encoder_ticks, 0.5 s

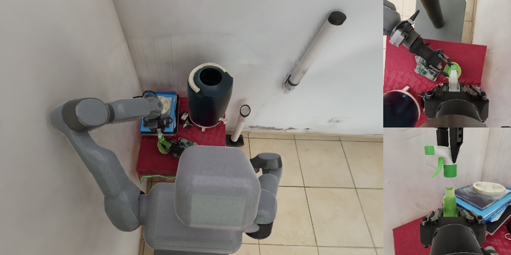R joints -15 62 -70 98 54 4 26, 425 212 128, 52 79 -31, 83 -55 -1, 34. L joints -79 -69 134 -108 -4 -29 29, 425 210 257, 0 -1 -100, -13 99 -1, 26. Camera -43 2 1305, 44 3 -90, 5 -100 0
1882,2757,1250,3159,2660,2098,2340,34,1149,1261,3572,814,1997,1714,2376,26

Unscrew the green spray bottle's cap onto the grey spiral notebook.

1880,2744,1248,3174,2654,2101,2342,65,1198,1242,3590,908,1854,1770,2426,0
